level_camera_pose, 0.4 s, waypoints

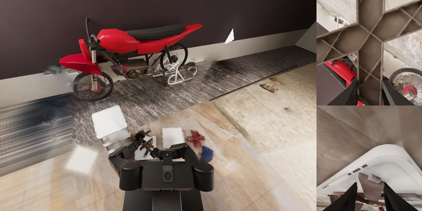R -29 1390 459, -28 90 33, -65 8 -75, 41. L -166 1263 662, 14 26 96, -82 58 -4, 32. Camera 1420, 2 77 64, 100 -2 0
R493847365472590533435508425041 L459816415514526596418558496032

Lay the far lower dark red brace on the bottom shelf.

R495849365475591534434510426042 L460808416515524596420560497000
